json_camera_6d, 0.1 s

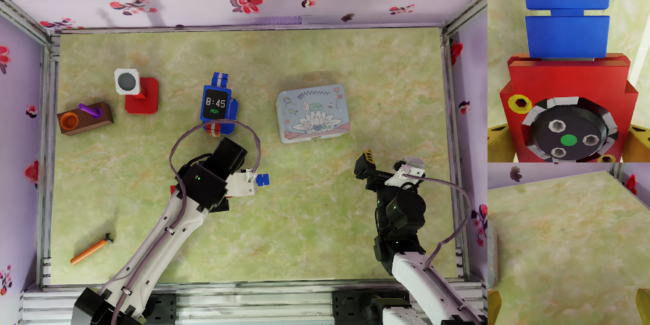R 365 -13 781, 19 -85 49, 97 22 2, 93. L -68 58 770, 1 7 100, 11 99 -7, 66. Camera 862, 0 -9 -100
{"right": {"position": [0.365, -0.013, 0.781], "rotation": [0.124, -0.476, -0.871, 0.975, 0.224, 0.016], "gripper": 0.093}, "left": {"position": [-0.068, 0.058, 0.770], "rotation": [0.994, -0.112, -0.001, 0.112, 0.991, -0.067], "gripper": 0.066}}

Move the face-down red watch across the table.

{"right": {"position": [0.365, -0.013, 0.781], "rotation": [0.123, -0.475, -0.871, 0.975, 0.224, 0.016], "gripper": 0.093}, "left": {"position": [-0.094, 0.050, 0.784], "rotation": [0.998, -0.053, -0.020, 0.053, 0.998, -0.025], "gripper": 0.052}}
